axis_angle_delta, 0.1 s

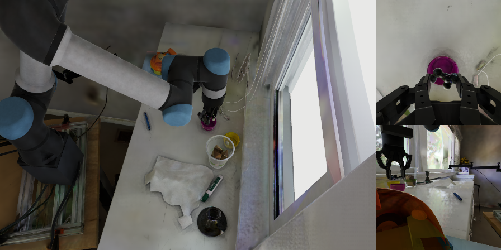R 605 146 74, 1 0 -100, 56 83 0, 39. Camera 567 -425 933, -4 52 -85, 100 8 0

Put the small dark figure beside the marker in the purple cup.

position: -0.2 0.0 -1.6; rotation: 0.95 0.31 0.00 0.5; gripper: 5.7
